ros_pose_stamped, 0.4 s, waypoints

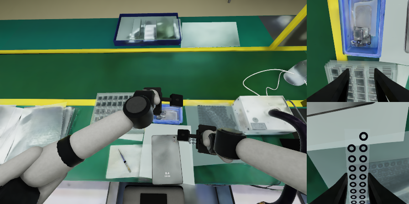R 414 -211 75, 7 -2 -100, 99 -14 8, 27. L 542 -18 157, 21 -14 -97, -98 5 -21, 33. Camera 298 -26 652, 47 3 -88, 1 -100 -3
right_pose: {position: {x: 0.4144, y: -0.2112, z: 0.0746}, orientation: {x: 0.755, y: 0.655, z: 0.021, w: 0.032}}
right_gripper: {position: 0.0273}
left_pose: {position: {x: 0.5417, y: -0.0177, z: 0.1572}, orientation: {x: -0.680, y: 0.723, z: -0.121, w: 0.029}}
left_gripper: {position: 0.0335}

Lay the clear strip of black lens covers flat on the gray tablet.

right_pose: {position: {x: 0.3805, y: -0.1447, z: 0.0760}, orientation: {x: 0.575, y: 0.818, z: 0.020, w: 0.004}}
right_gripper: {position: 0.0250}
left_pose: {position: {x: 0.5418, y: -0.0179, z: 0.1572}, orientation: {x: -0.679, y: 0.723, z: -0.122, w: 0.029}}
left_gripper: {position: 0.0328}
